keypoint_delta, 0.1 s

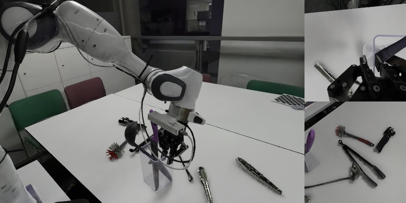R 25 482 546, -30 93 -20, -68 -6 74, 24. Camera 627, -3 41 91, 100 6 0

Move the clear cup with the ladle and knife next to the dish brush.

R494500501507501497501501503
